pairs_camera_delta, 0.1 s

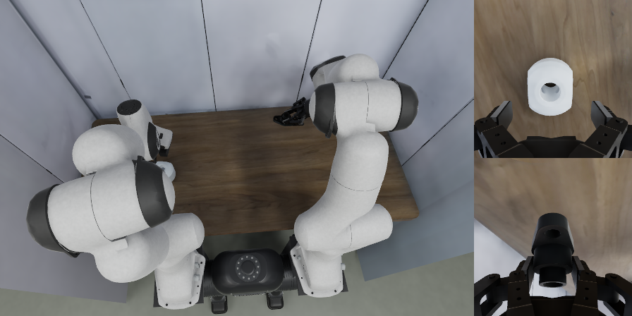R 220 -179 1249, -68 20 71, -23 86 -46, 40. L -304 13 1101, 0 48 88, -11 87 -48, 85. Camera 1110, -2 -48 -88

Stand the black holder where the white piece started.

R: position x=+20 y=-9 z=+34 rotation rx=-0.5 ry=+0.5 rz=+0.0 grip=-40 | L: position x=+0 y=+0 z=+0 grip=+1
